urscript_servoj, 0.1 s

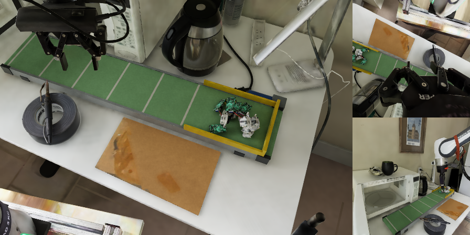R joints -3 -18 -8 -144 -8 115 -22, 363 -92 268, -20 -4 -98, -25 97 1, 66. Camera -52 -413 818, 51 12 -85, 23 -97 0
servoj([-0.0506, -0.3201, -0.1424, -2.5158, -0.1372, 2.0088, -0.3796])
rq_move(64)

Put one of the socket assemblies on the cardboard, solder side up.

servoj([-0.0893, -0.2779, -0.1870, -2.5079, -0.1942, 2.0704, -0.4486])
